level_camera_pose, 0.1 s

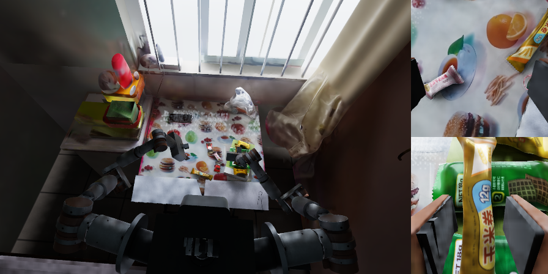R 210 1168 605, 7 81 58, 99 1 -14, 34. L -106 1115 589, 40 91 12, 28 0 -96, 72. Camera 1249, 1 85 53, 100 -1 0
R553792401507581558599501486034 L473779397540591512528500404072

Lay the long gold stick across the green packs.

R553791401507581558599501486032
